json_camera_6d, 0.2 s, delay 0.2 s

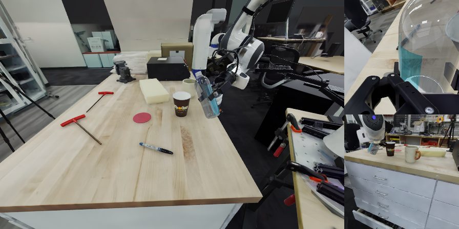R 143 -68 546, -72 63 -30, -39 0 92, 66. Camera 364, -1 -83 -56
{"arm": {"position": [0.143, -0.068, 0.546], "rotation": [-0.581, -0.775, -0.248, -0.388, -0.004, 0.922], "gripper": 0.066}}

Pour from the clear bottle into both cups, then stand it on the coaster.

{"arm": {"position": [0.119, -0.050, 0.524], "rotation": [-0.701, -0.699, -0.139, -0.350, 0.168, 0.922], "gripper": 0.025}}
